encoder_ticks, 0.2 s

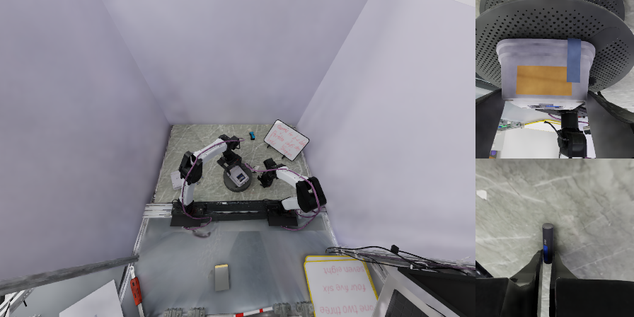R joints 21 80 36 -38 -17 -37, 171 -206 20, 1 32 -95, 86 -48 -15, 9. L joints -39 117 100 -76 12 -82, 248 13 121, -16 -14 -98, 68 -74 -1, 84. Camera -160 12 972, 50 -3 -87, 1 -100 3
2290,2957,2456,1610,1855,1622,9,1601,3381,3190,1184,2183,1114,84

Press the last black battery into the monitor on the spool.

2294,2950,2467,1593,1861,1631,0,1601,3414,3175,1187,2140,1109,42
